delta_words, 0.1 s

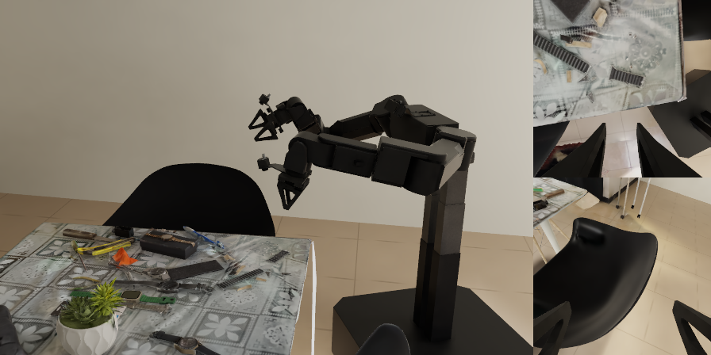R -42 620 2160, -85 51 -12, -22 -14 96, 99. L 59 646 1567, -19 98 7, 33 -1 94, 30. Base. Camera 819, 0 34 94, 100 0 0

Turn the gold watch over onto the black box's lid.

R right 0 L right 0 open 1 B510499498
